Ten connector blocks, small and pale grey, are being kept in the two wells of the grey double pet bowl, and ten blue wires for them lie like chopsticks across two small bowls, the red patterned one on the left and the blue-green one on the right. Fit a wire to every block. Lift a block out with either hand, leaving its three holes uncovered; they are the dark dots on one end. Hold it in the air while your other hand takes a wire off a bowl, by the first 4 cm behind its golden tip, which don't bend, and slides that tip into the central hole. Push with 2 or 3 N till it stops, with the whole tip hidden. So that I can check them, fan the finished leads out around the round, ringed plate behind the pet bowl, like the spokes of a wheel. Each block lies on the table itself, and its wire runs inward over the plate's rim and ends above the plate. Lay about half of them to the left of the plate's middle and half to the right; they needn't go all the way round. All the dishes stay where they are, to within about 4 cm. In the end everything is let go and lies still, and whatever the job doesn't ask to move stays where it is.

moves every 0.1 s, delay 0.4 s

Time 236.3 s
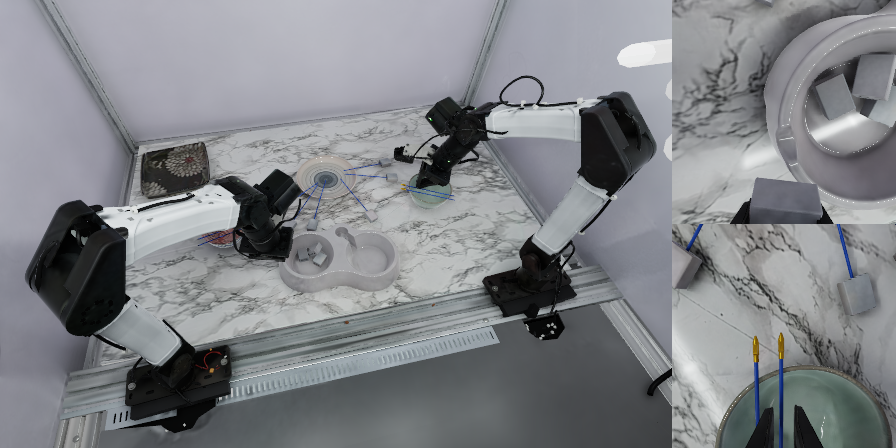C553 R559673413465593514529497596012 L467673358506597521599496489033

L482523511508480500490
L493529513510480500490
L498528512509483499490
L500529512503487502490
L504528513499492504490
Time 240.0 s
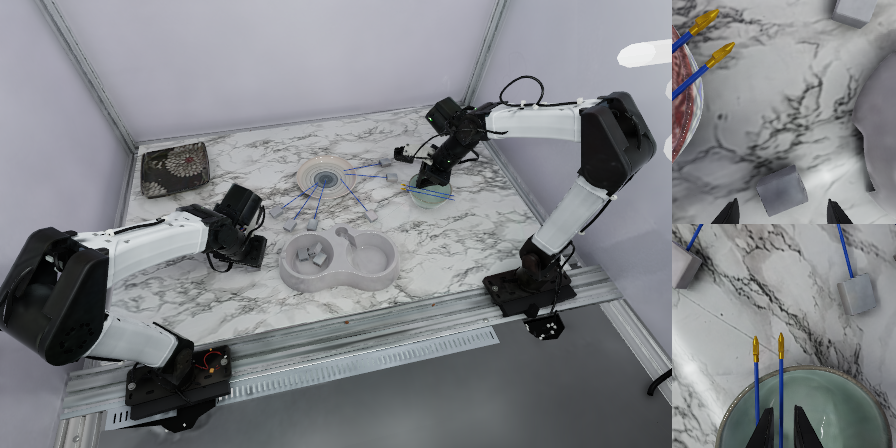C553 R559673413465593514529497596012 L453680364507592537596503473049

L502501495497532504500
L503501495497532505500
L503501495497532504500
L503500495497531504500
L502501494496531504500
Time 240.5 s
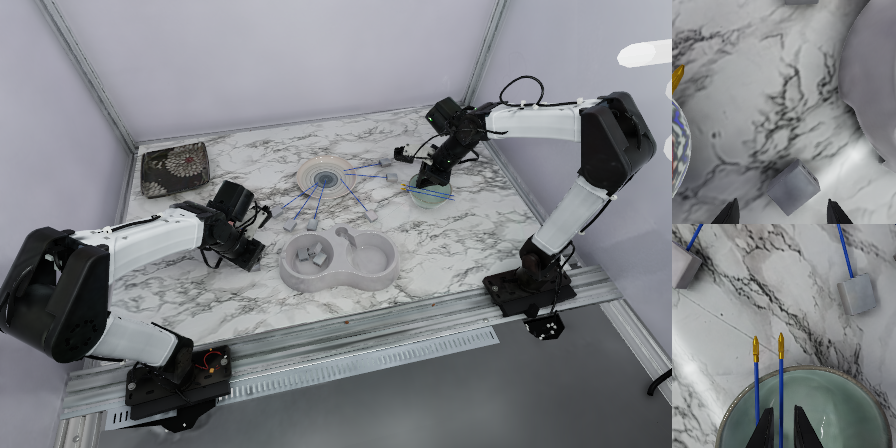C553 R559673413465593514529497596012 L452681364513593533582509444049

L502501494496531504500
L502501493496531504500
L502501492496531503500
L502500492496531503500
L502501492495531503500
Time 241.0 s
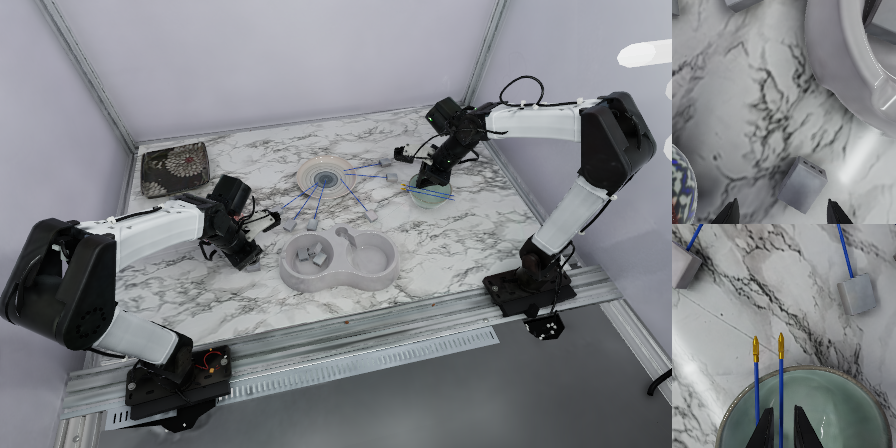C553 R559673413465593514529497596012 L452681364515595527559514420049

L501501492495531503500
L502501491495524502500
L502501490496516500500
L502500490496510498500
L503500491496506497500
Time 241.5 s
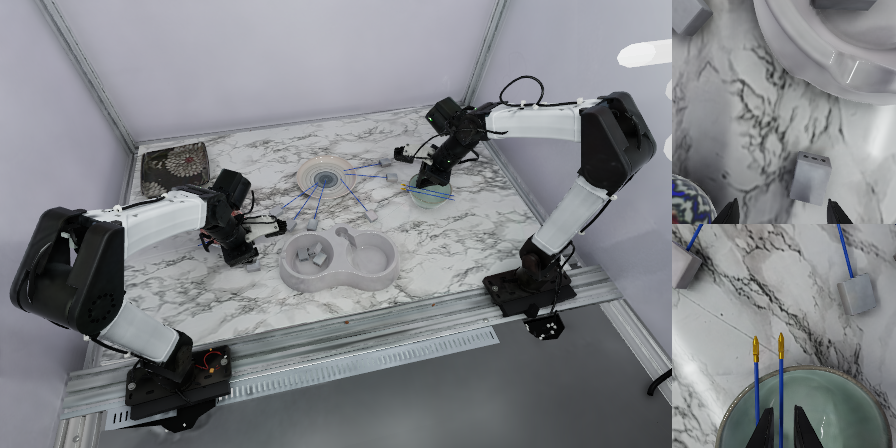C553 R559673413465593514529497596012 L451681365516596521529516406049

L503500491496504497500
L503500491496503497500
L502500493496502497500
L502500495497501498500
L501499497
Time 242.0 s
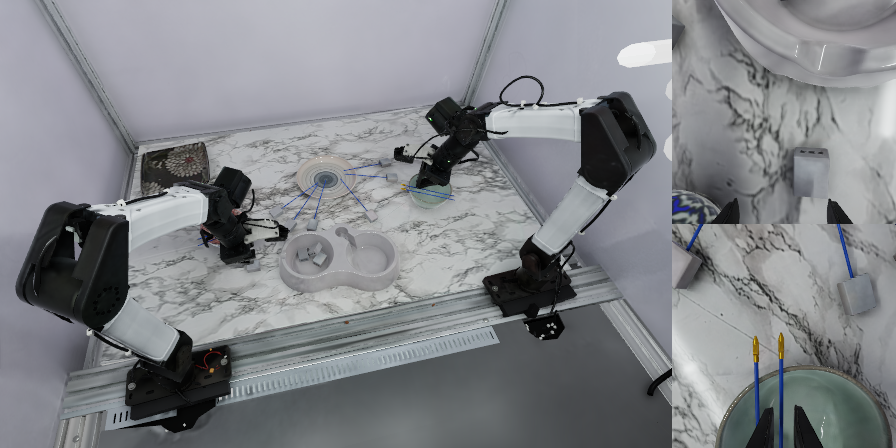C553 R559673413465593514529497596012 L451681365516597518517515403050

hold
hold
hold
hold
hold
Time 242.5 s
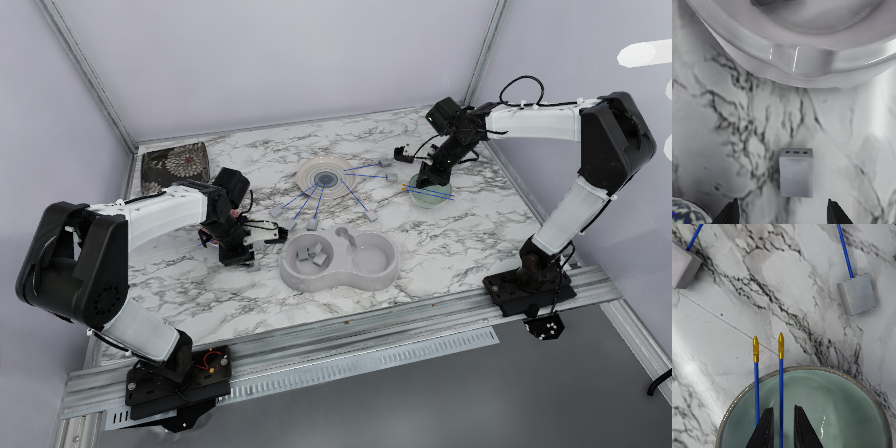C553 R559673413465593514529497596012 L451681363519597514516511402050

R500503500499500499500 L499506498498499501490
R500507500498500498500 L498512496496499502490
R500511500497500498500 L498518495493499502493
R500515500496500497500 L498521496492499503500
R500514500496500497500 L499515497494499502500
R499510500497500498500 L500507500
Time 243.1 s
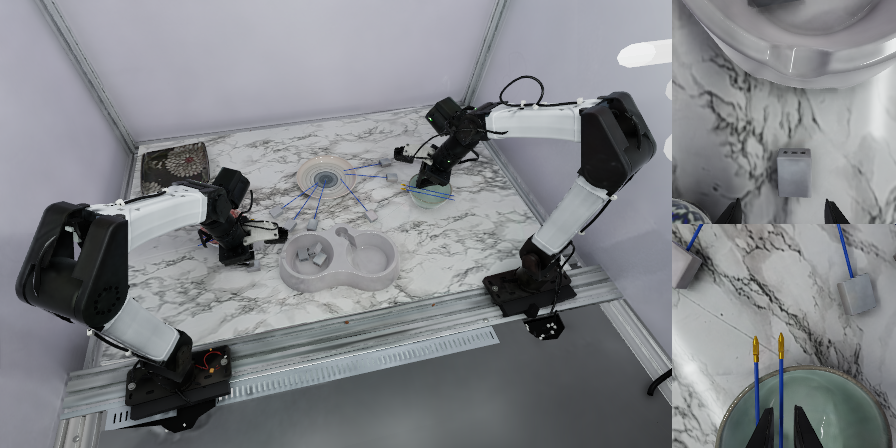C553 R559673413465593514529497596012 L451681362519597513516510402040

R499505501 L500501501
R499504502
R499503502
R498503501
R498503501
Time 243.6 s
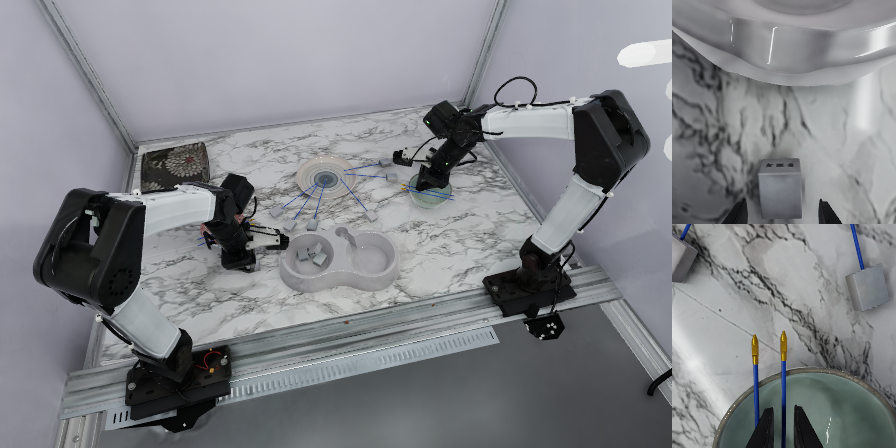C553 R560676413467594511529499596012 L451686361516598506516503401040

R498501502
R499499502 L500505500499499501500
R498498502 L500509500497499501500
R499498501 L500513500495500502500
R499498501 L500515501495500502500
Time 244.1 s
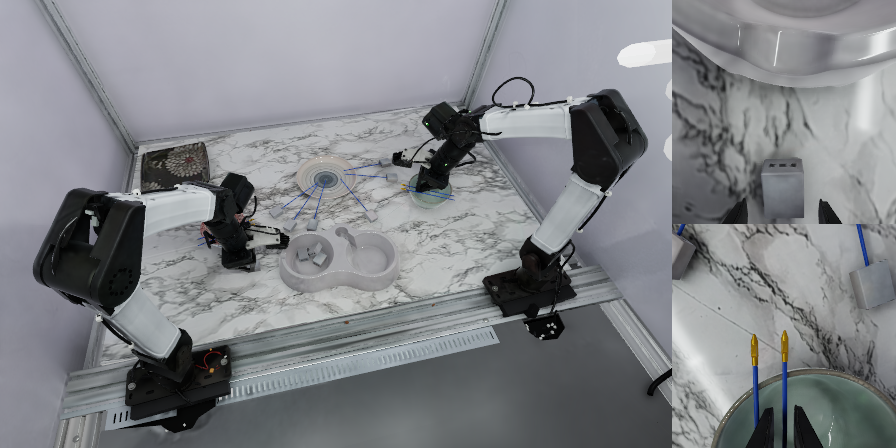C553 R560677413468594510529500596012 L451686361516598506516503401040

L501509502497500501500
L501504502
L501500503
L501499504
L501499504
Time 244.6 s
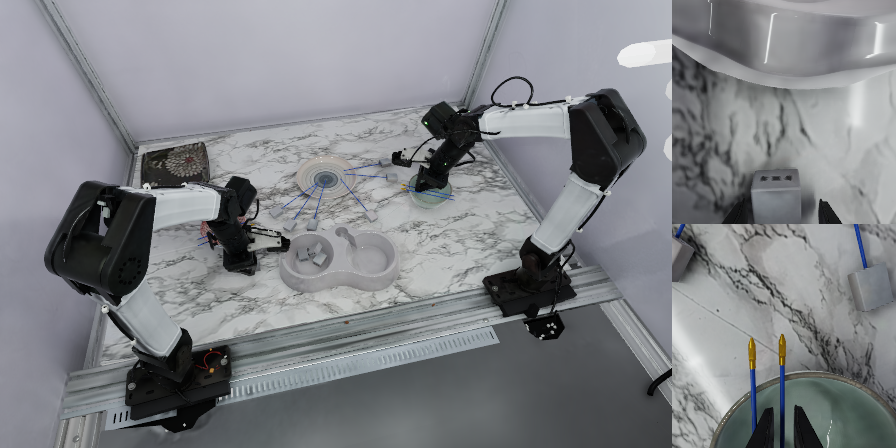C553 R559677413467594510529500596012 L451690360514599500516497401040

L501499504
R500500499500500500488 L501500503501500500470
R500500499500500500488 L501501501501500500470
R500500499500500500495 L500501501500500500480
R501500500 L500502499500500500488
L499501499499500501488
